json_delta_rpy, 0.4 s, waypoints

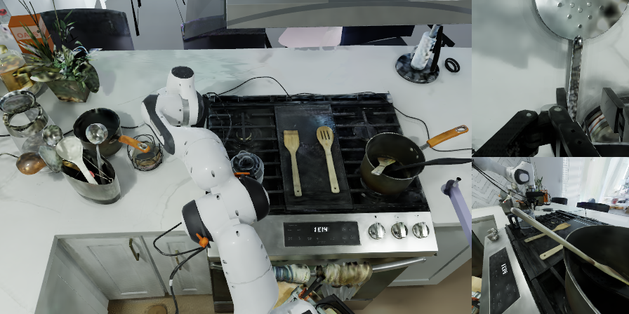R 745 -229 60, 16 14 -98, -65 76 0, 32. Camera -94 198 1206, 44 -39 -81, -66 -75 0

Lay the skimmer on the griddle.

{"arm": {"position": {"x": -0.6, "y": -2.5, "z": -45.3}, "rotation": {"roll": 0.0, "pitch": 0.0, "yaw": -0.4}, "grip": 0.39}}
